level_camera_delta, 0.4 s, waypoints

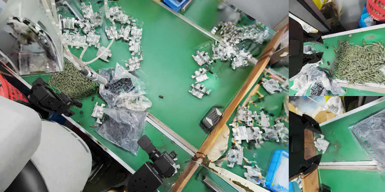R 102 843 -165, 16 97 -18, 74 0 68, 87. L -349 849 95, 10 99 -9, 68 0 73, 34. Camera 915, 0 98 20, 100 0 0

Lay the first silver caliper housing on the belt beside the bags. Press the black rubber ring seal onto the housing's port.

R518514493500541500499 L503526493503514504501
